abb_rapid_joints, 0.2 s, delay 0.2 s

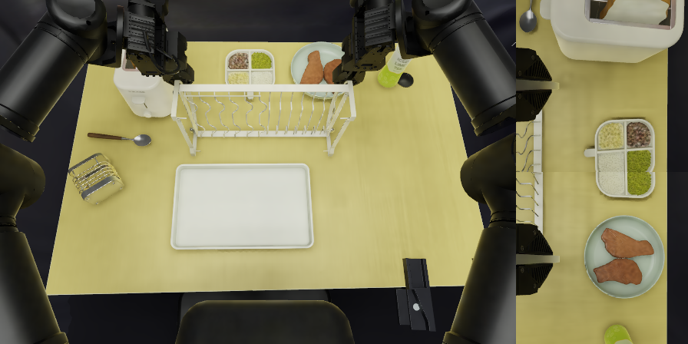R joints -98 -29 93 -47 -150 67 -58, 608 -218 201, 20 0 -98, 0 -100 0, 10. L joints -100 29 -96 -53 157 62 65, 609 177 203, 21 0 -98, 0 -100 0, 11. Camera 152 -2 870, 32 -1 -95, 0 -100 1
T_ROB_R: MoveAbsJ [-97.8,-29.2,92.8,-46.7,-150.1,66.7,-58.1], vmax, fine, tool0;
T_ROB_R: g_MoveTo 10.2;
T_ROB_L: MoveAbsJ [-100.4,29.2,-95.8,-53.3,156.8,62.2,64.6], vmax, fine, tool0;
T_ROB_L: g_MoveTo 10.7;

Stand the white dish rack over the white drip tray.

T_ROB_R: MoveAbsJ [-99.6,-43.7,89.1,-76.7,-154.9,52.2,-68.8], vmax, fine, tool0;
T_ROB_R: g_MoveTo 0.0;
T_ROB_L: MoveAbsJ [-103.4,42.8,-92.6,-80.3,157.9,49.0,71.3], vmax, fine, tool0;
T_ROB_L: g_MoveTo 0.0;
